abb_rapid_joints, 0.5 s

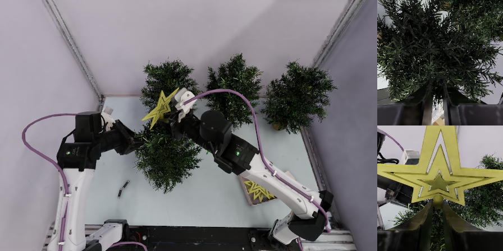R joints 56 95 106 -12 1 0, 286 119 453, 57 82 -2, 82 -57 0, 17. L joints 0 69 88 -64 31 -47, 267 201 347, 61 -52 -59, 27 -57 78, 13. Camera -82 33 980, 55 2 -84, 2 -100 -1
T_ROB_R: MoveAbsJ [56.1,95.4,106.5,-11.9,1.1,-0.2], vmax, fine, tool0;
T_ROB_R: g_MoveTo 17.1;
T_ROB_L: MoveAbsJ [0.4,69.3,87.9,-63.6,31.2,-47.4], vmax, fine, tool0;
T_ROB_L: g_MoveTo 12.7;

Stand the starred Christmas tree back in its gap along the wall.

T_ROB_R: MoveAbsJ [56.1,95.3,105.9,-11.5,1.0,0.0], vmax, fine, tool0;
T_ROB_R: g_MoveTo 0.0;
T_ROB_L: g_MoveTo 0.0;
